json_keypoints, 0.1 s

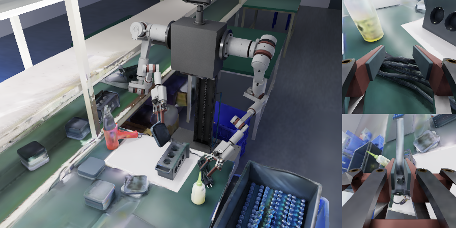R 399 -25 250, 68 45 -58, 8 -83 -55, 12. L 437 262 43, 78 -37 -51, -45 -89 -5, 48. Camera 1499 621 1166, -73 -39 -56, -47 88 0
{"right": {"points": [317.8, -79.1, 319.9, 397.8, -11.8, 258.9, 400.5, -38.7, 241.2]}, "left": {"points": [344.1, 305.6, 104.5, 421.9, 231.3, 41.3, 452.9, 292.1, 44.7]}}

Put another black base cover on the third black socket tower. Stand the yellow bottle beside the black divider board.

{"right": {"points": [314.0, -76.8, 319.8, 393.3, -12.8, 255.6, 395.5, -29.5, 244.8]}, "left": {"points": [331.4, 299.4, 100.2, 410.3, 226.6, 37.1, 439.8, 285.6, 40.4]}}
